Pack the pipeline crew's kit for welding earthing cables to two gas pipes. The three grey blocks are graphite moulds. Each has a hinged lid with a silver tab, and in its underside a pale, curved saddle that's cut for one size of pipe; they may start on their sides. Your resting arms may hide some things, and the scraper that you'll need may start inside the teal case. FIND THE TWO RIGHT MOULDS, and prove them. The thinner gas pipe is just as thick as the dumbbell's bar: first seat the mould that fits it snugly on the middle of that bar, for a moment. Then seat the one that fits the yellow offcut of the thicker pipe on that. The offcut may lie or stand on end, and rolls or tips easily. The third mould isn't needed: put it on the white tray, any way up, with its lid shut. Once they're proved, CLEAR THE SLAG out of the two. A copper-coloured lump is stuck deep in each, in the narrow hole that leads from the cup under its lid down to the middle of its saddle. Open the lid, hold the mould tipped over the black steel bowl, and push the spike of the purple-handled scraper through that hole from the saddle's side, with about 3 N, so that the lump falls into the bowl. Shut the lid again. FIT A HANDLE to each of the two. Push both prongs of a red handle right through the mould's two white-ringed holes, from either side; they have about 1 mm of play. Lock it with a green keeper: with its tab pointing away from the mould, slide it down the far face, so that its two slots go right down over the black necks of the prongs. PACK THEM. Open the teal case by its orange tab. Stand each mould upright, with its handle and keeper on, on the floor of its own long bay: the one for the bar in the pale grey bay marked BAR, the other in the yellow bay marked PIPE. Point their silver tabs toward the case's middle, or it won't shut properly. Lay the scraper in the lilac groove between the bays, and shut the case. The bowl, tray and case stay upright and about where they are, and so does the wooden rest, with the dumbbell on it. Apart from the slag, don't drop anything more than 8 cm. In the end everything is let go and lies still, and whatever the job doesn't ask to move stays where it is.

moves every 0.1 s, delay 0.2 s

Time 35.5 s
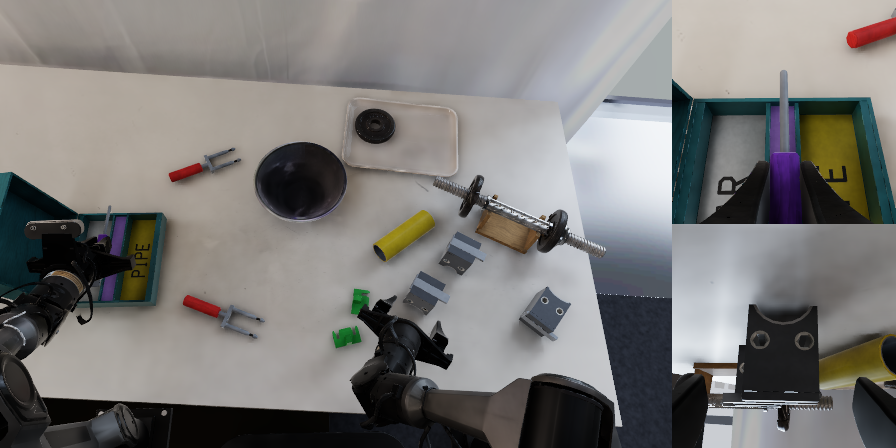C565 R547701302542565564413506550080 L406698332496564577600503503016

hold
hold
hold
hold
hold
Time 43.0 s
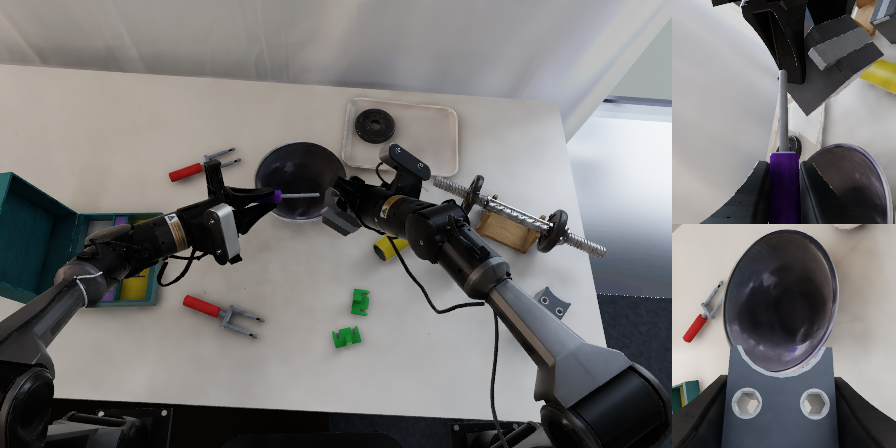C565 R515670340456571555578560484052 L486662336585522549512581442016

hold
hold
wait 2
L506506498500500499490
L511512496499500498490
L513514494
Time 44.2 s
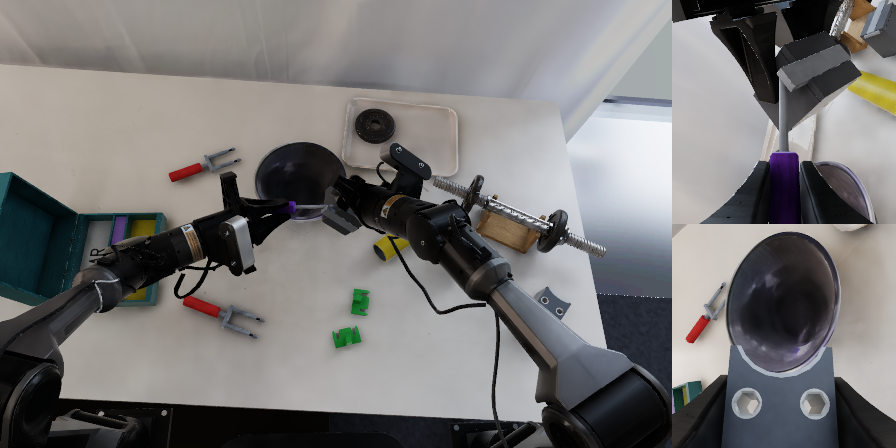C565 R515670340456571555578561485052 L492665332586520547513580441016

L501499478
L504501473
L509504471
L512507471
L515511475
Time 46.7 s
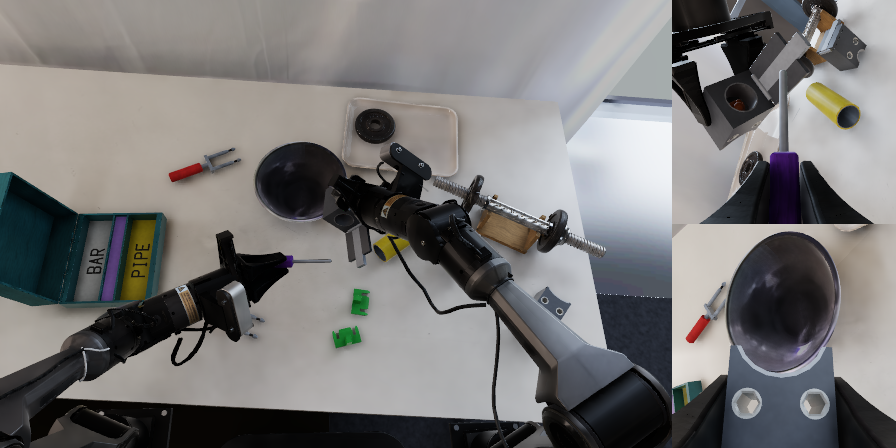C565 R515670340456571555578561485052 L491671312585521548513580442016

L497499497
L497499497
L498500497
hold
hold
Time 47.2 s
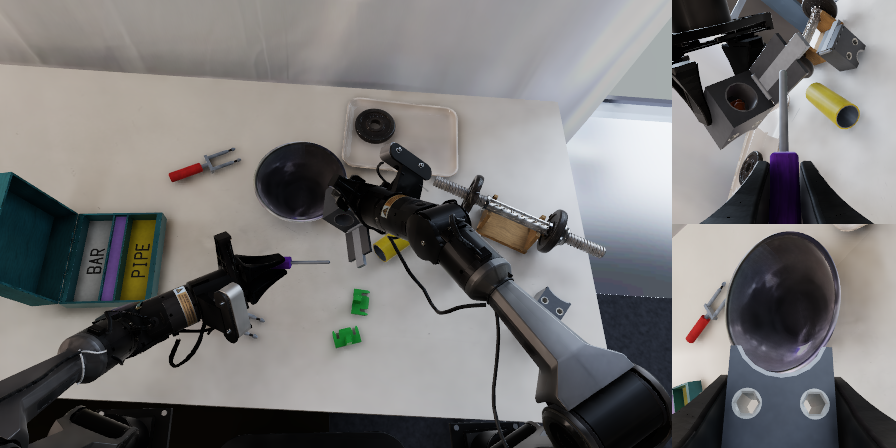C565 R515670340456571555578561485052 L491671311585521548513580442016

hold
hold
R500500512506498497490
R499499524512496494490
R497496543524492489490
R495494557532489485490
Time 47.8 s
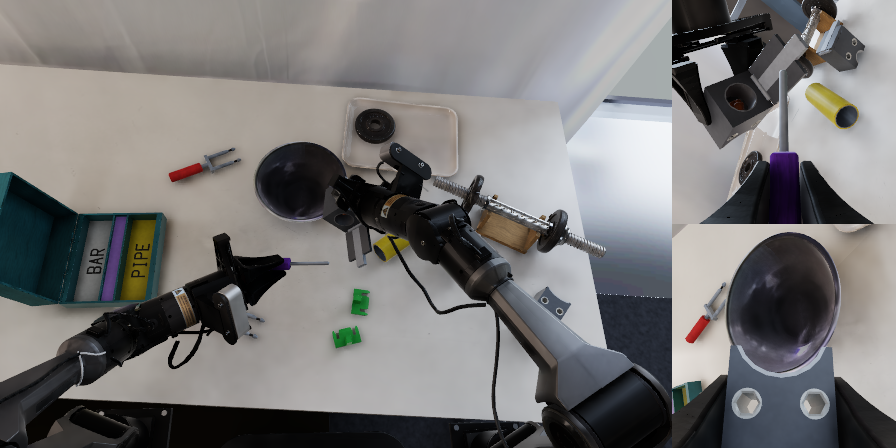C565 R515670341456570556579560487052 L490671311585521548513580441016

R491491561537486482490 L500488507506501501490
R488489560539485481490 L500476513512501501490
R482488552539482482490 L498455523524501503490
R476488546538481483490 L496439530533501505490
R470489536538478483490 L492434537539501511490
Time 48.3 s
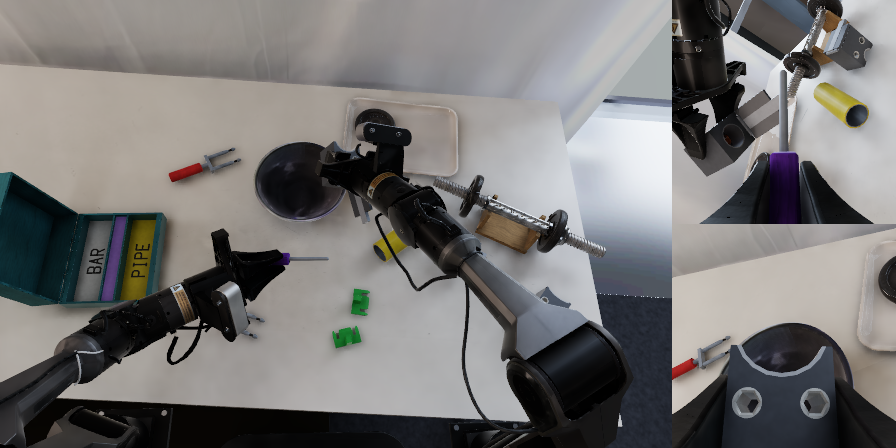C565 R512670362458553574589539523052 L490667313585518549512584447016

R467491528537477484490 L488437540541501516490
R463494518537475485490 L482450545539499522490
R461498510536473486490 L477461548537498525490
R459503499535471488490 L470477553534497529490
R459507491534470490490 L464487557532496531490
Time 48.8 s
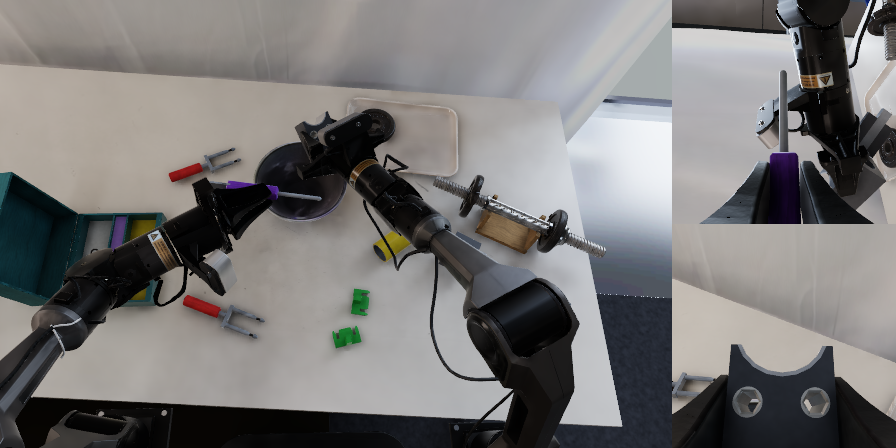C565 R500669376442528577580498560052 L485642330584504554496600499016

R461512480532469492490 L457501558528496533490
R463516473531468493490 L452512558524496535490
R472515473525473496490 L452533550515497531490
R481512475519478498490 L454548543507498527490
R491504485511487500490 L464553531501499519490
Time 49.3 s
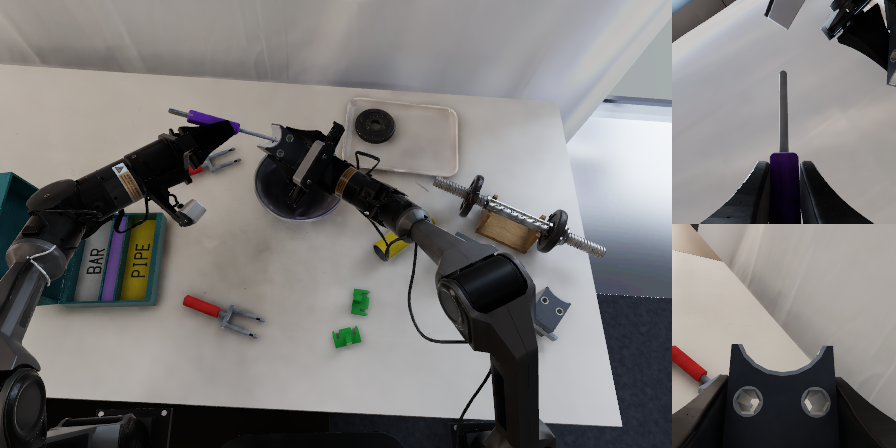C565 R483676371416511553545459579052 L469639354578514561455581538016

R498498494506494501490 L472549523499500515490
R501495500504498502490 L488535515499500509490
R503495502503499502490 L500524511500500505490
R503496502 L508517509
R503497502 L512516508
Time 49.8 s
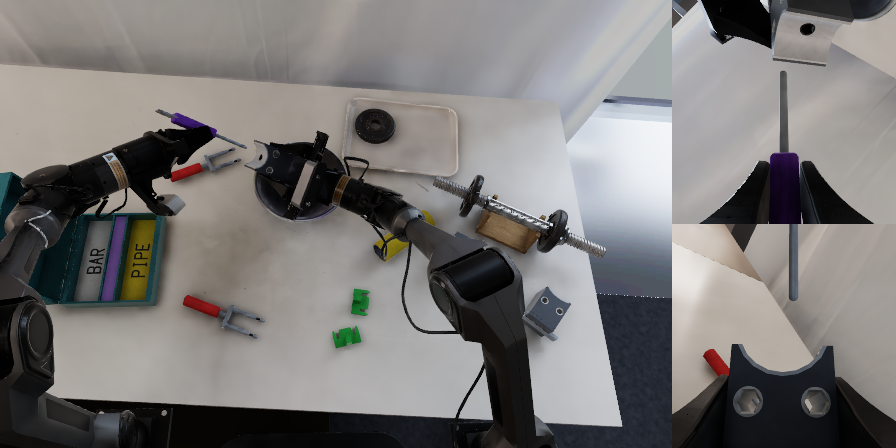C565 R478679366409507541532449580052 L457657364573530561438567541016

R502498501 L508514506
L503511506
L499508505
L498507505
L498507505
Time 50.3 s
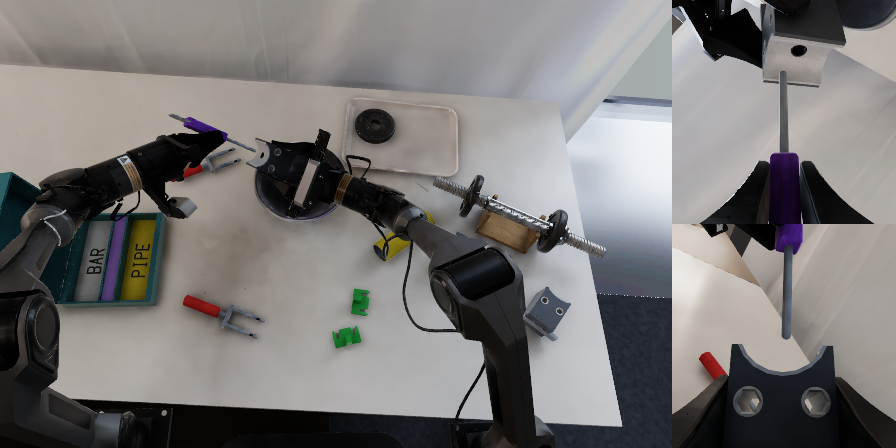C565 R479678366409505541532448579052 L461660364573530561438566542016

L498506505
L498505504
L500503502
hold
hold
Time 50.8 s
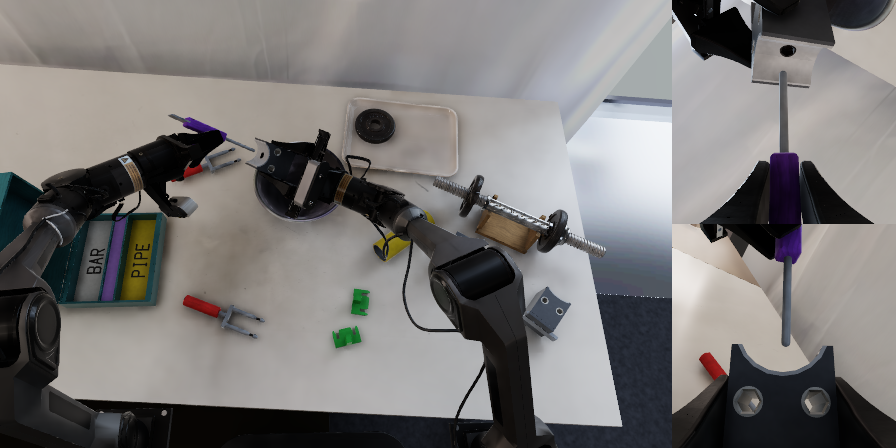C565 R479678366409505540532448579052 L460662366572531562437566540016

hold
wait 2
L499503501500500498490
L500506501499500497490
L501507500499501496490
L503506499499502496490
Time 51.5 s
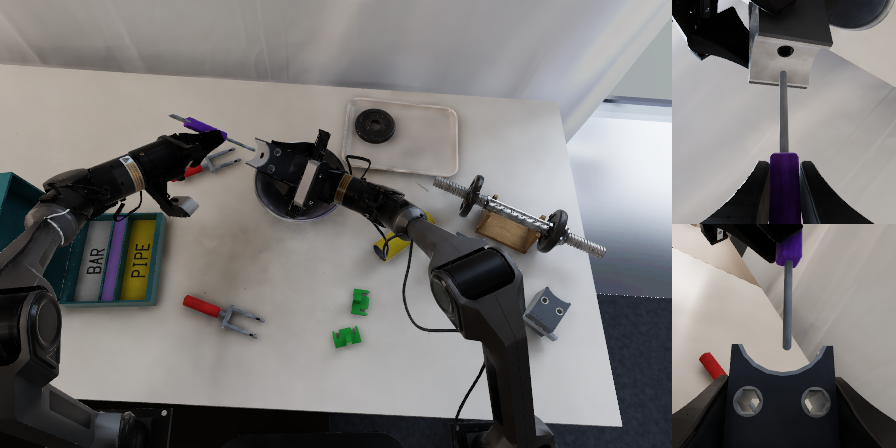C565 R479678366409505540532448579052 L460663366572531563437567540016

L506505499499502497490
L507504499
L507503499
L508503499
L508504499
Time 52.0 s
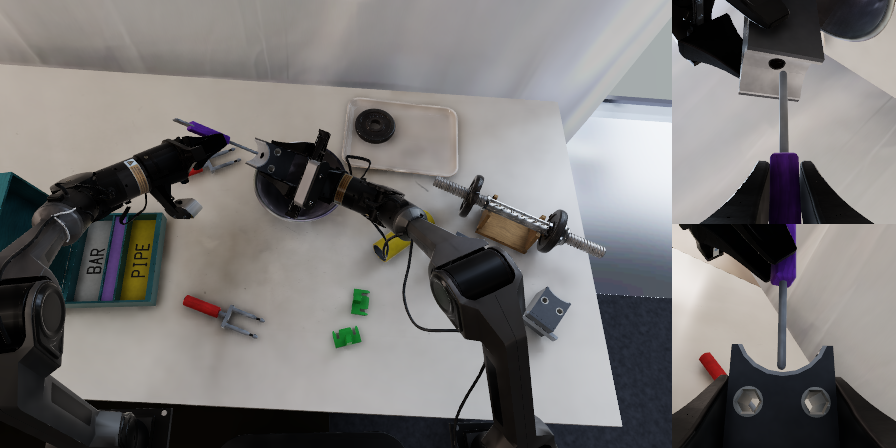C565 R479678366409505540532448579052 L461666367573530562439569539016

L507504499
L506505500
L506505500
L506505500
L506505500
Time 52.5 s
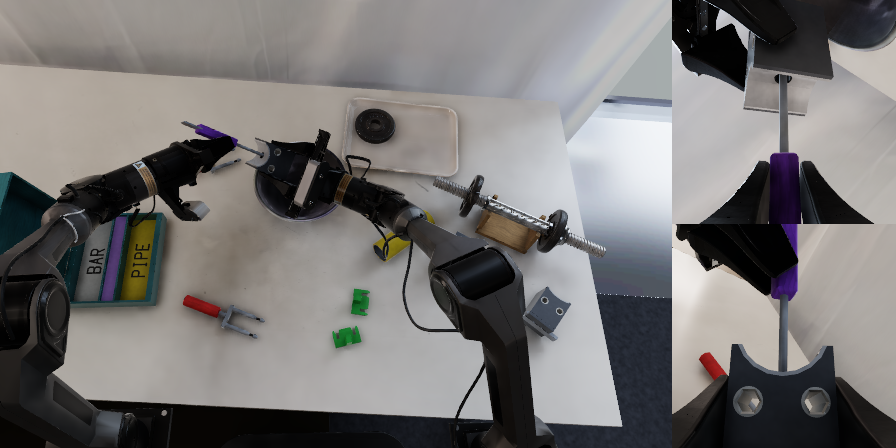C565 R479678366409505540532448579052 L464668366574529561440569539016

L507506500
R498499499 L507506499
R497498498 L508507499
R498498498 L509508498
R497497498 L510509498
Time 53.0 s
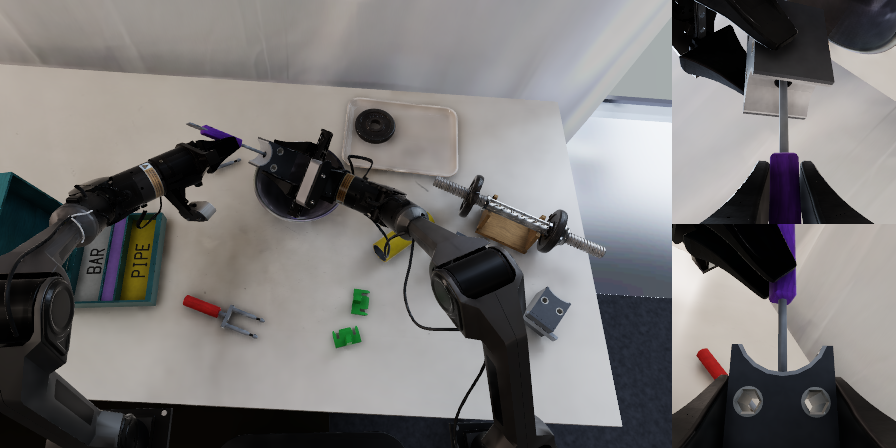C565 R480678367409506541533448579052 L466669367573528562439569539016

R497497497 L511509497
R498497498 L510508498
L506505499
L503503500
L501502500
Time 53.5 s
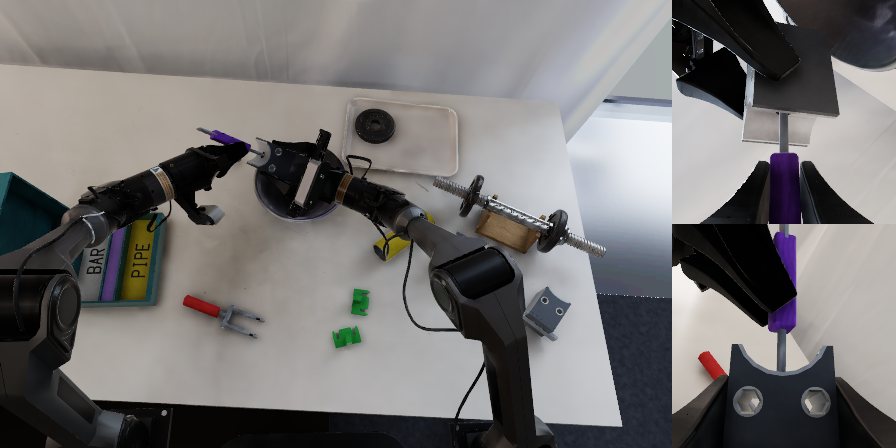C565 R479678367409505541532448579052 L469672367574529561440569539016

hold
hold
hold
L492493498
L483486497
L475478496
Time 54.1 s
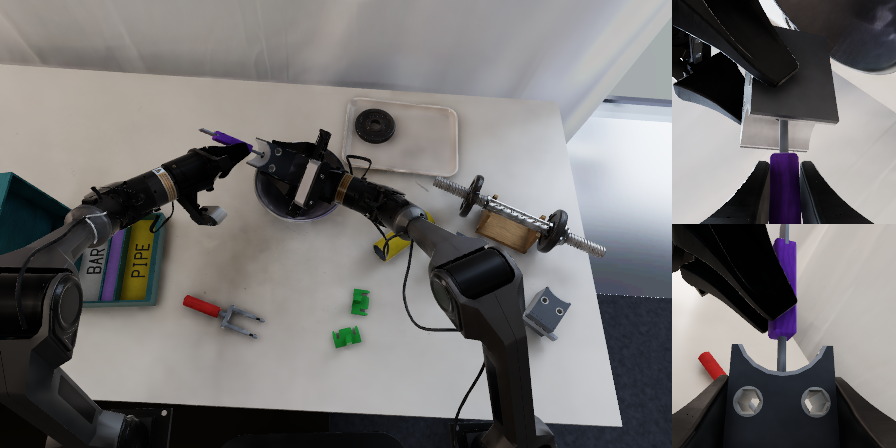C565 R479678367409505540532448579052 L470672367573529561440569539016

L469471497
R502500502 L464465500502498499490
R502500502 L460461501502497499490
R502500502 L465457514499486491490
R502501502 L473453525496476484490
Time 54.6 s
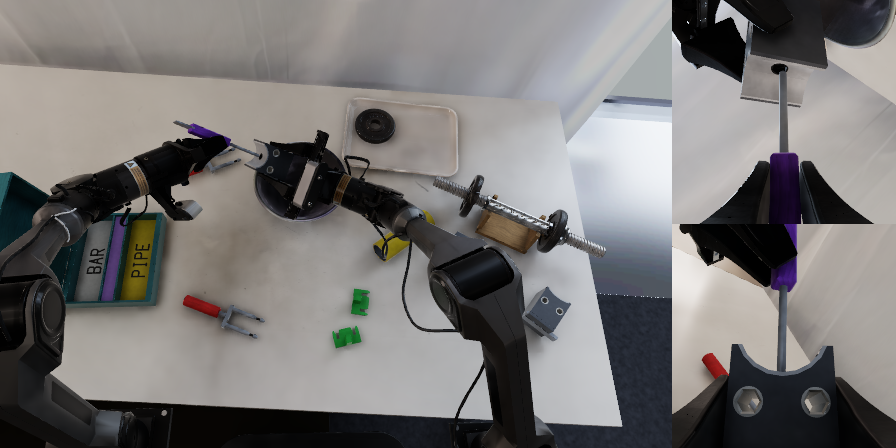C565 R478678366408505540531447579052 L459666366573530562440571537016

R505496502492505504490 L479455530494470477490
R507490502485508508490 L479457530492467474490
R513484500474512514490 L479463524492468472490
R516482497467515519490 L478466519491469470490
R519484494463516522490 L480472512490471468490
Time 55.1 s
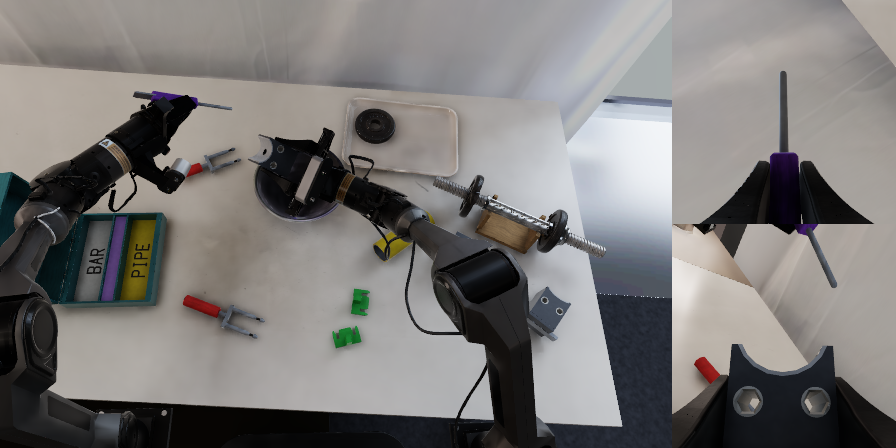C565 R481675367411504545539456581052 L448653376553522582450586509016

R520487491463516523490 L482477507490473467490
R523493489463516524490 L491487502489476466490
R526496488463516524490 L498496499488478465490
R528501485464516525490 L515514496487486467490
R529504483465516525490 L529530495487492469490
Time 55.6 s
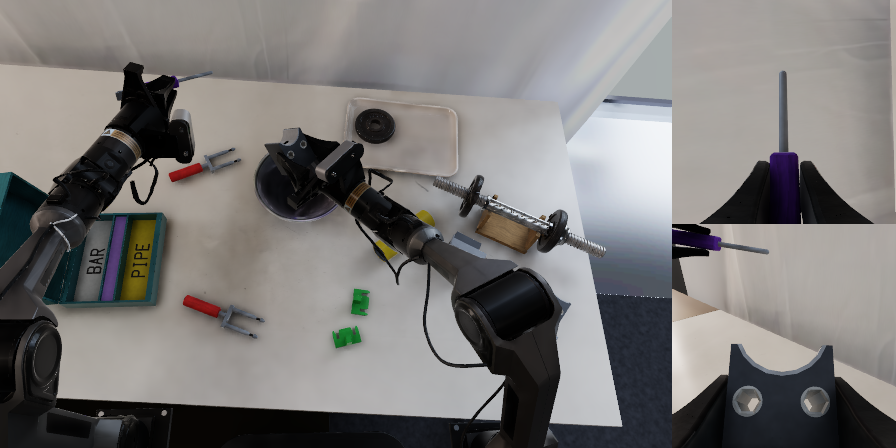C565 R491668365424504565565511575052 L442649381526523594493597478016

R523506484472513521490 L541541494491502478490
R518508486478510517490 L548549496495509486490
R508507490487506510490 L552549492498515491490
R502506493493502504490 L556544488501518494490
R497505495497500501490 L560536480500520494490
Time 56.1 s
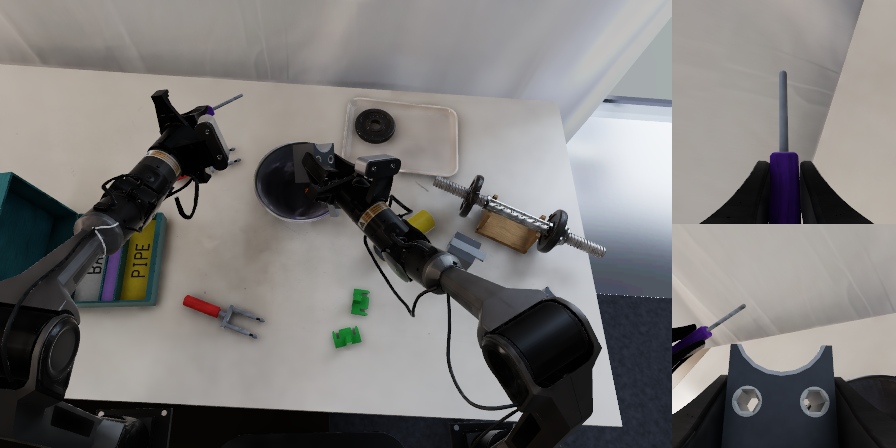C565 R502667359438510578567557547052 L456666378531532590524589461016

R496505495 L563530473499523495490
R496505495 L563524465496525495490
R496505495 L563521459493527494490
R497504496 L557519455491526495490
R498502498 L551519453489526496490
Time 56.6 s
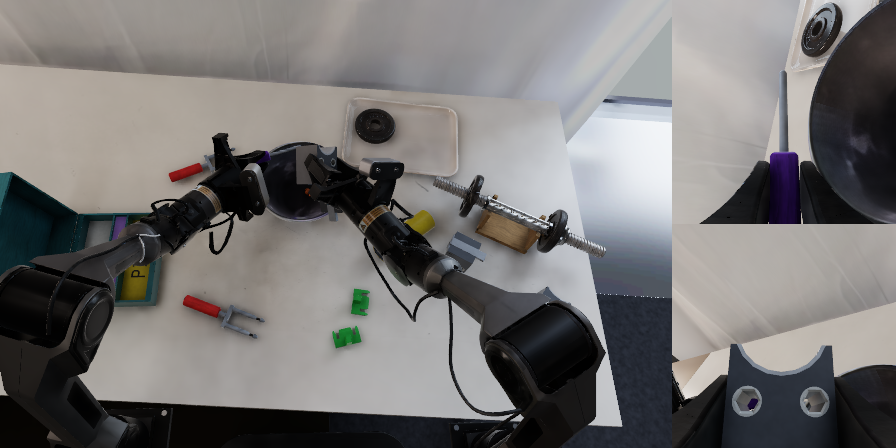C565 R502668358439511579567561543052 L480683366557534575517584449016

L537514461491520497490
L526510469493515498490
L515504482496509498490
L508500491498505498490
L499494487499502498490
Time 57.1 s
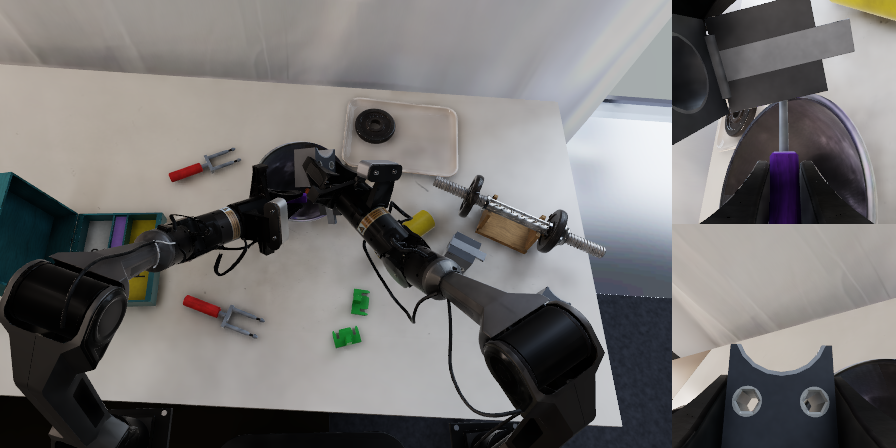C565 R502668357439512578567561543052 L496691350575541552503577436016

L492489481
L486483474
L483476472502502498490
L480469478502501497490
L479464484502502497490
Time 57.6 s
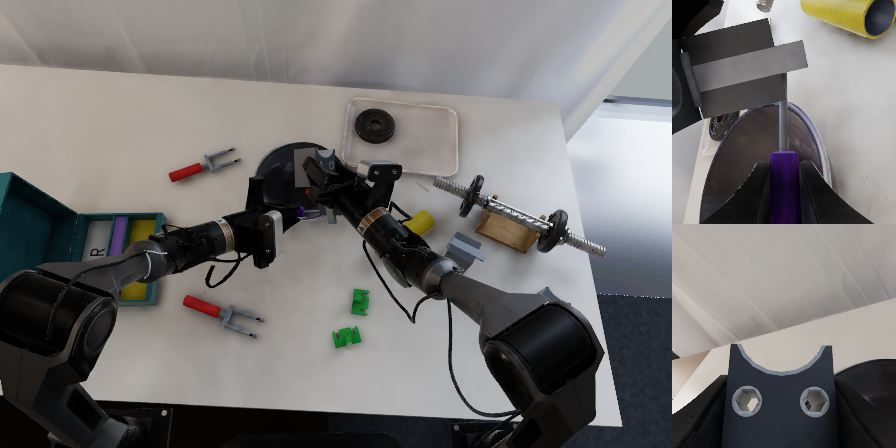C565 R502668357439512578567561543052 L494691344576543549501575434016

L481461495502502497490
L483460503501502497490
L489464509501502498490
L494468512502502498490
L498472514502502498490
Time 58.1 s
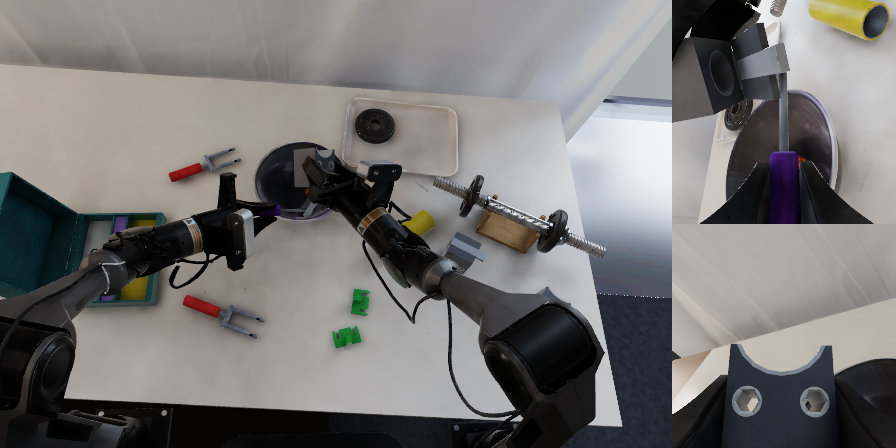C565 R501668357439511578566561543052 L484680340576542549501575433016

L499475515503501497490
L500480511502501497490
L500487506
L500490504
L499491504
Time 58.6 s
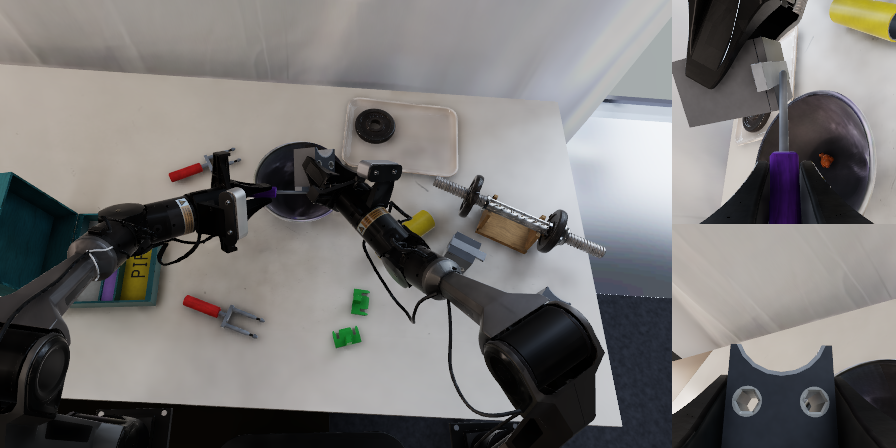C565 R502668357439511578566561543052 L483674344577541548501575434016

L499491504
L499492504
L499493503
R500502500 L499494503
R500503500 L499495503
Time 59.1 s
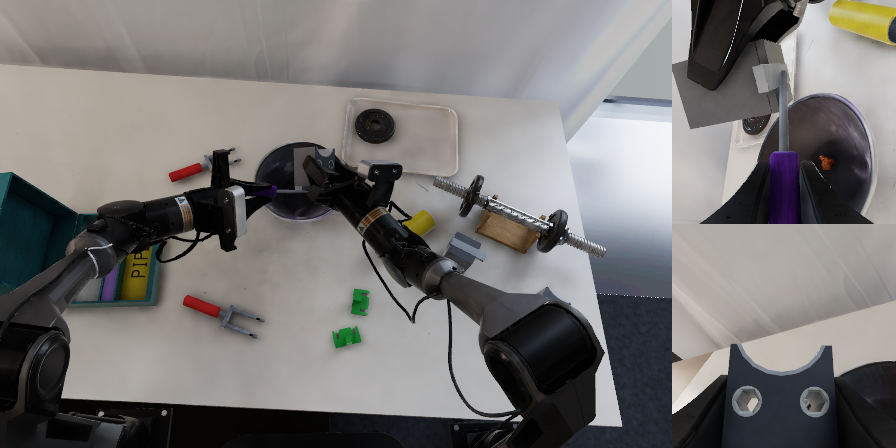C565 R502668357439510578566561543052 L483673344578541547500575434016

R500503500 L499496503
R500504499 L499497502
R500504499 L499497502
R500504499 L499498502
R500504499 L499498501
R500504499 L499498501
R500504499 L499498501
R500503499 L499498501
R500503499 L499498501
R500503499 L499498501
R500503499
R500503499
R500503499
R500503499
R500503499
R500503499
R500502500
R500502500
R500502499 L499505492
R500502499 L498511484
L485510476
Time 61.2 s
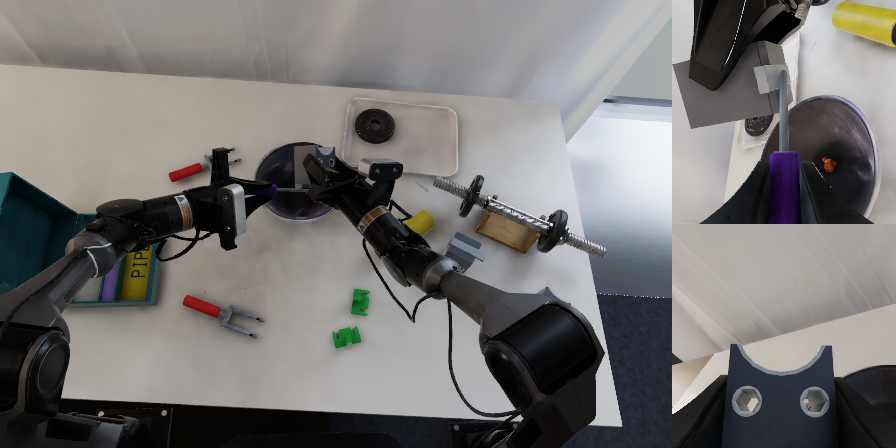C565 R502667358439510579566561544052 L483672345578540547501575434016

L474509472
R498494501 L473508473
R498492502 L478510475499503502490
R496478502504499504490 L492515477498505503490
R495463502507499506490 L504520477496508504490
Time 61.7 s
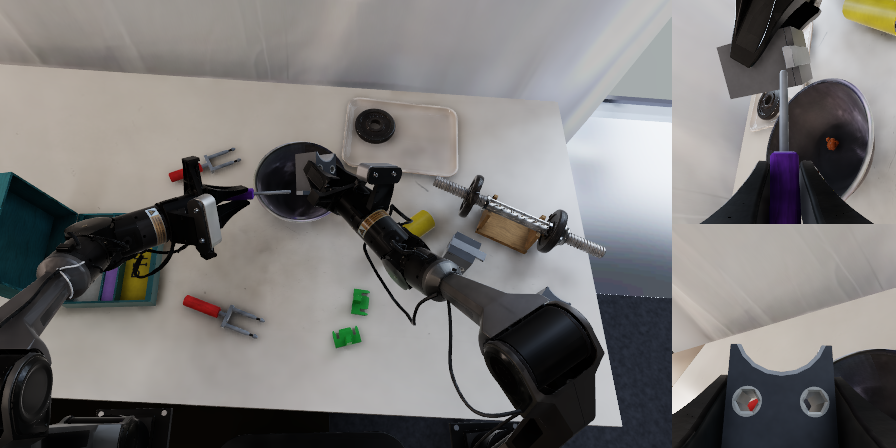C565 R502671357439515578568560542052 L474670341577536553508577437016

R492440499510499508490 L509521480496508504490
R490420496513498510490 L510521481496508504490
R489408487514498508490 L510520482496507504490
R489406480514498506490 L510520482496507503490
R489434464511496490490 L508516485497506503490
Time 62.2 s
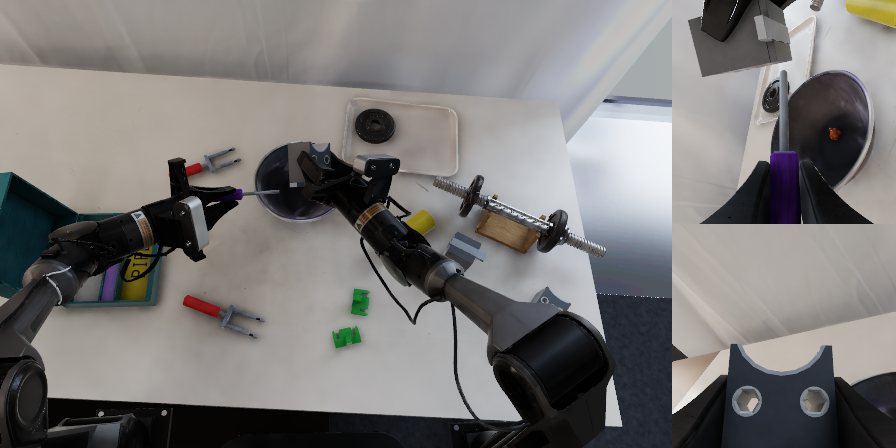C565 R499658355437508577565559547052 L469669340576536555508578438016

R489461452507495475490 L507511490498505502490
R492494444503492465490 L504507495499503501490
R495515441500489462490 L502504498
R499532444498485463490 L501503500
R502543446497483463490 L500502500
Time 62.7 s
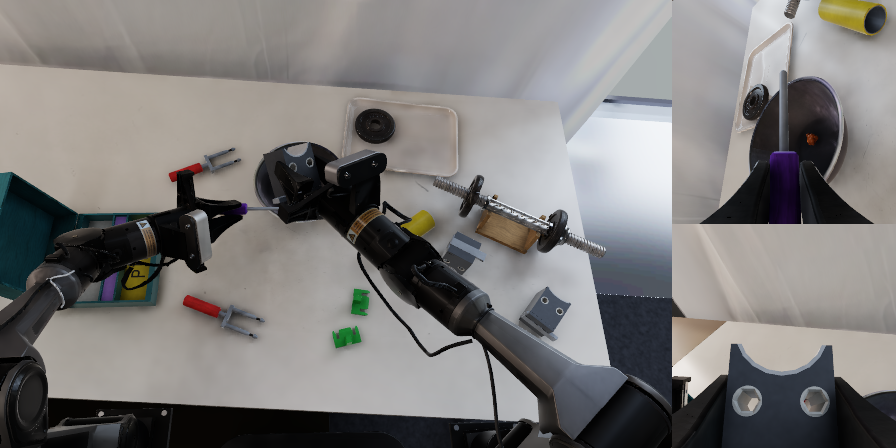C565 R493643338432521571573533560052 L471673335578539550502577436016

R502556463495485468490
R500564477493487472490
R499568497492493480490
R498572509492498484490
R501573514492501487490
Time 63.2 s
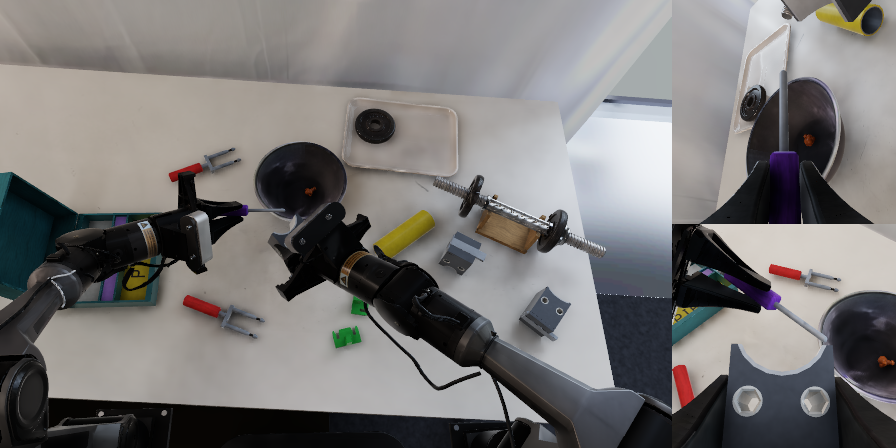C565 R493666320439560552566503575052 L471673335578539549502576436016

R504571516492503489490
R505561516495503492490
R506552515497503495490
R503539512500503498490
R501530510501503501490
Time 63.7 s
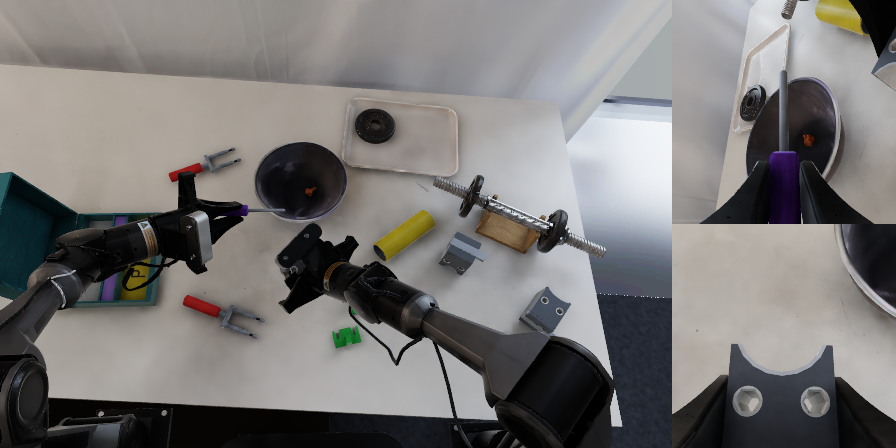C565 R495699321453578540564499577052 L471673335578539549502576435016

R499519509502503503490
R499511509502503503490
R498505509502503504490
R498504508501502504490
R500503506500502503490
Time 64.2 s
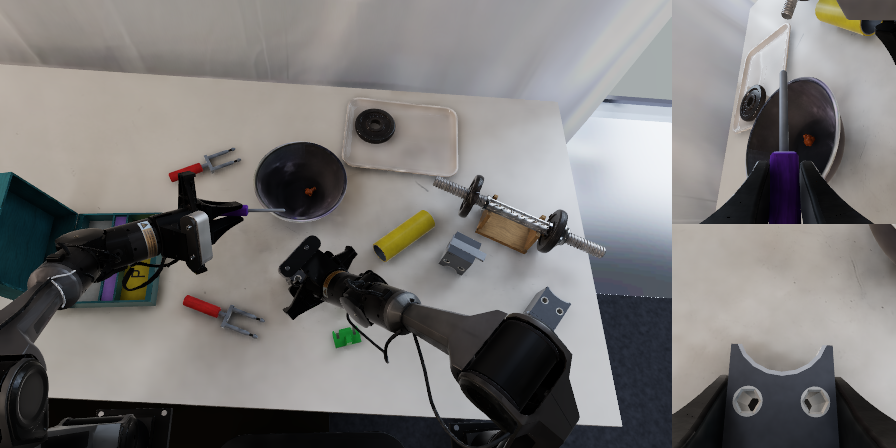C565 R496711322455580540564498577052 L471673335578539549502576435016

R501503505
R503503504
R503502504
R503503504
R503503504
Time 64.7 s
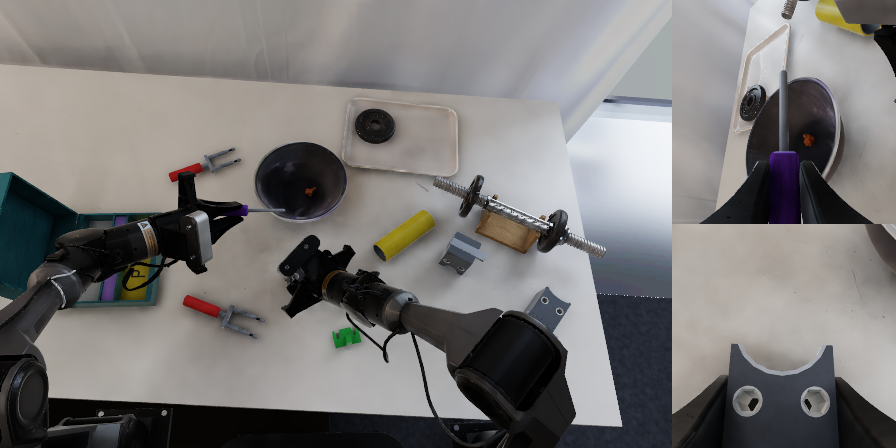C565 R495711322453578541564498577052 L471673335578539549502576435016

R503502504
R503502503
R503502502
R502502501
R502502500
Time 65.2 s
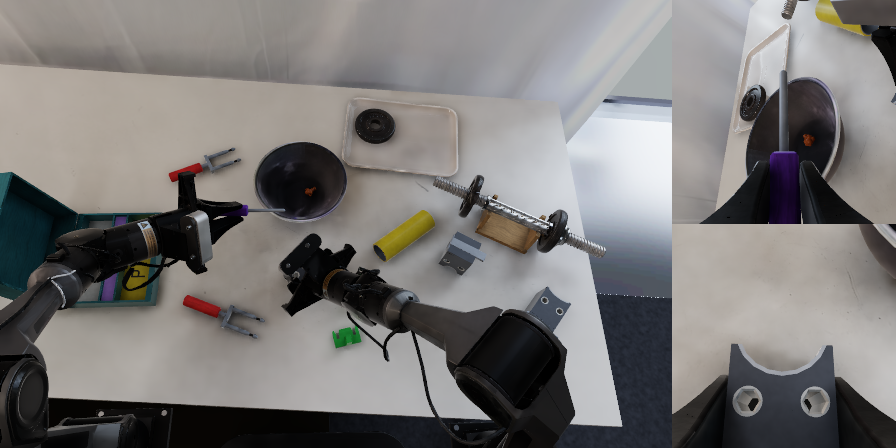C565 R495711323453578542565499576052 L471673335578539549502576435016

R501502500
R501502500
R501502500500500499531
R501501500500500499531
R501501500500500500524
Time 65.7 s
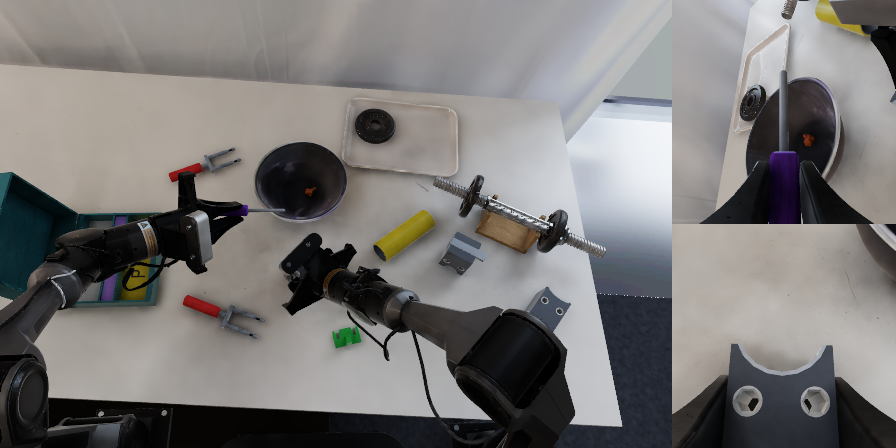C565 R496712323453578542565499576055 L471673335578539549502576435016

R498496499501500501505
R497495500
R497495500
R497496499
R503486493
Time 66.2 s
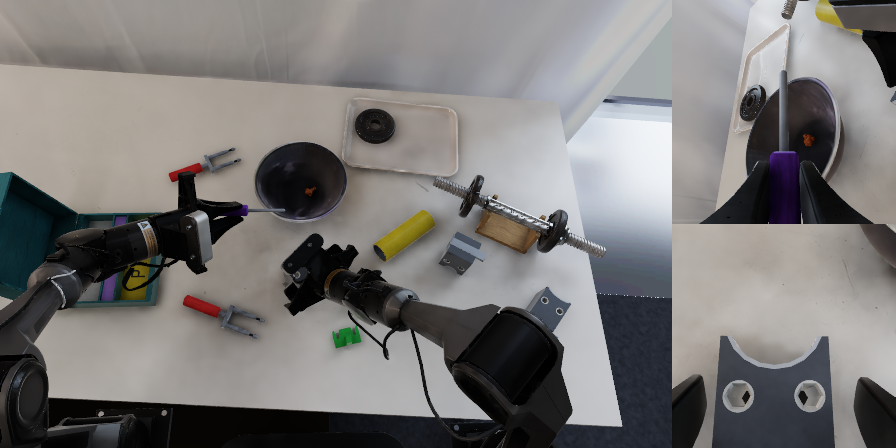C565 R497713324455579541566499575081 L471673335578539549502576435016

R510477488
R514473486
R516474486500501500500
R513480489499505503500
R510484492498508507500
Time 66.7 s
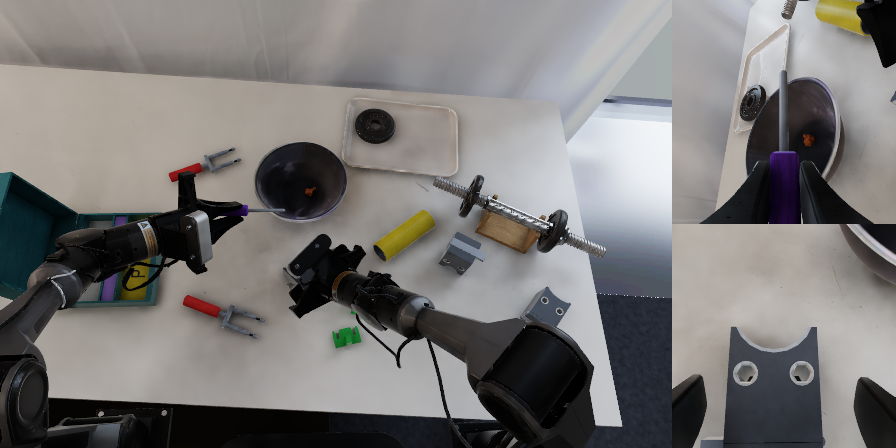C565 R500706321454577543566498575081 L471673335578539549502576435016

R508489498498513512500
R509493504500516511500
R513493512502523514500
R527494519505531515500
R539495524506538516500
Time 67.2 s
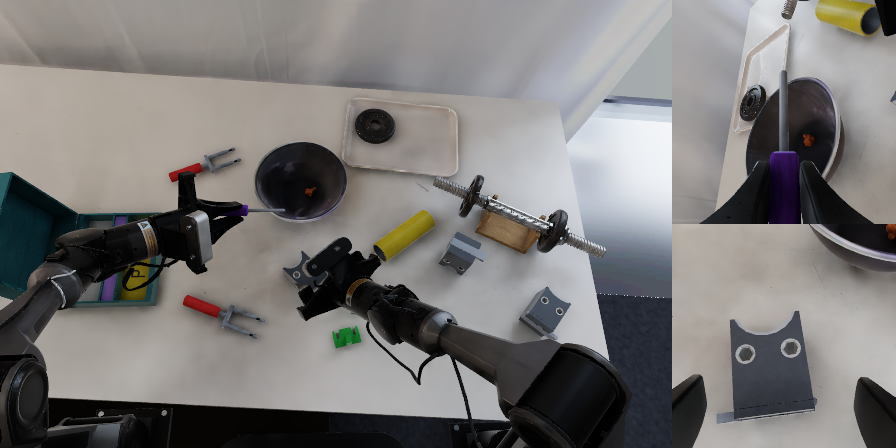C565 R504701319452573549576508564081 L471673335578539549502576435016

R555496523508540512500
R565497521509541508500
R573501514509540502500
R577503508508538498500
R578507499507536493500
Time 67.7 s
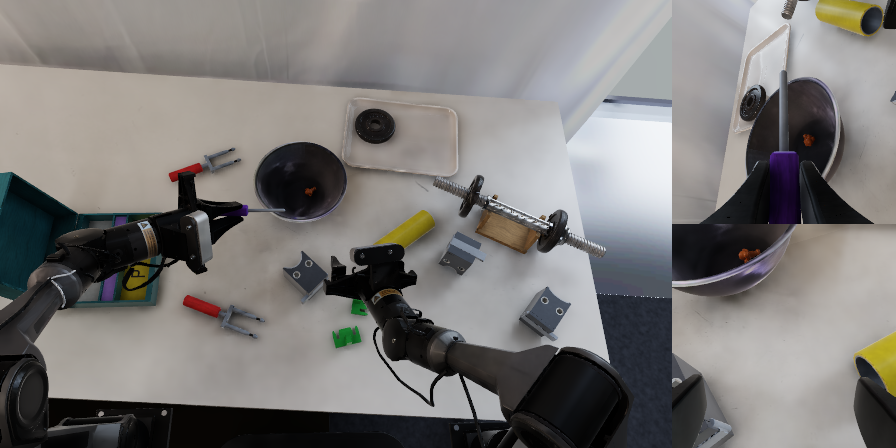C565 R524701326475560576597518518081 L471673335578539549502576435016

R579511493505534489500
R573512487503530485500
R568511483502527484500
R551508485501520486500
R537505487501514489500
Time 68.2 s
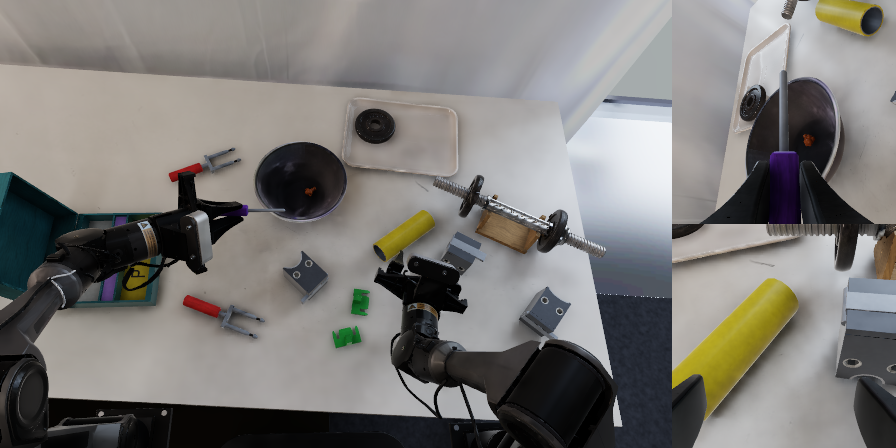C565 R556703324522553582595507470081 L471673335578539549502576435016

R520502492500507493500
R509501496500503496500
R504502498
R502502499
R501502499
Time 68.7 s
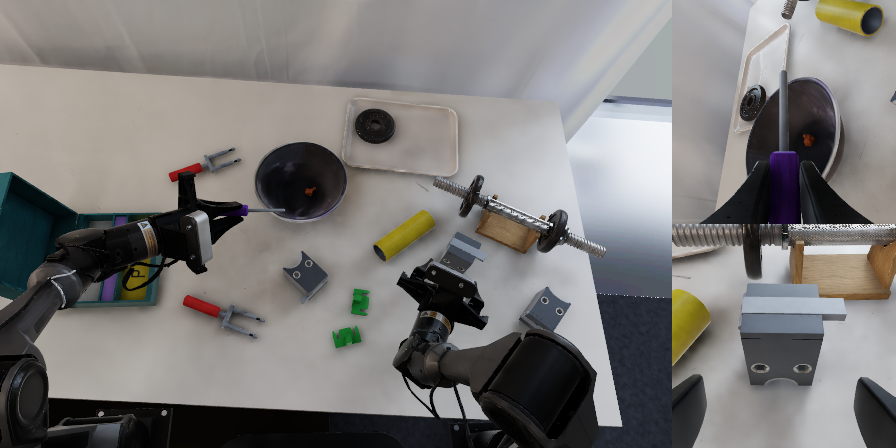C565 R567704320540549577590498455081 L471673335578539549502576435016

R501501499
R501501499
hold
hold
hold
